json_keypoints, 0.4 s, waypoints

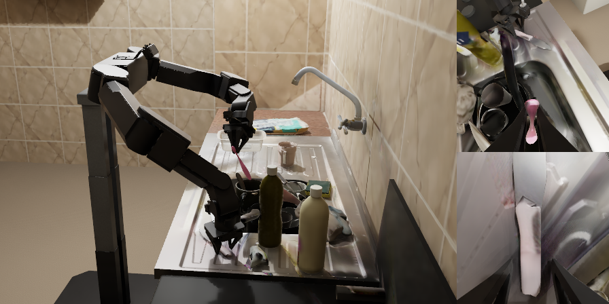R 406 -481 11, -5 23 -97, 83 55 9, 44. L 416 -149 201, -8 -71 -70, -92 32 -22, 11. Camera 536 -1773 789, -8 94 -34, 100 9 0
{"right": {"points": [411.4, -508.2, 127.8, 379.5, -498.8, 8.2, 432.3, -463.5, 13.9]}, "left": {"points": [425.4, -63.8, 285.0, 401.4, -144.3, 197.8, 430.0, -154.4, 204.8]}}

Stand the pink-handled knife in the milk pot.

{"right": {"points": [411.9, -508.3, 131.5, 398.1, -486.1, 14.0, 414.7, -475.1, 15.8]}, "left": {"points": [438.4, -58.5, 256.0, 416.6, -143.8, 173.8, 435.1, -150.1, 177.9]}}
